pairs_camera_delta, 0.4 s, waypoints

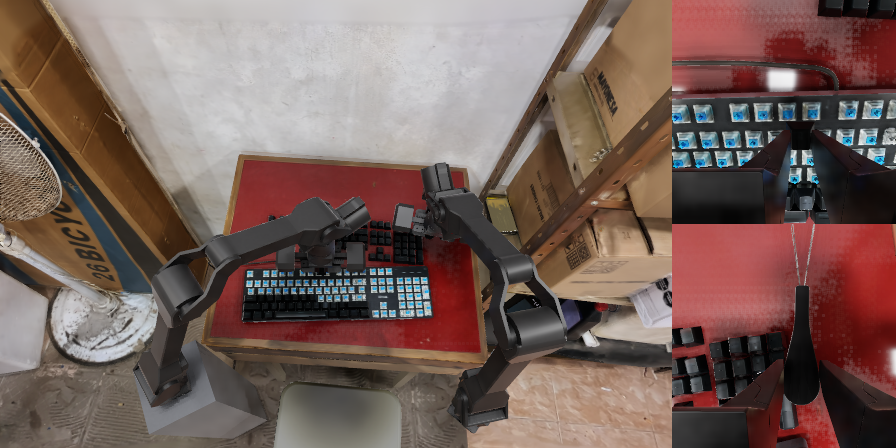R 224 12 974, 6 14 99, 98 19 -9, 20. L -33 101 932, -1 44 90, 100 1 1, 12. Camera 933, 1 -47 -88

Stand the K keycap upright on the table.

R: position x=-19 y=-78 z=+56 rotation rx=+0.6 ry=-8.0 rz=-14.3 grip=-6 | L: position x=+1 y=-67 z=+49 rotation rx=-1.4 ry=+1.3 rz=+2.5 grip=-3
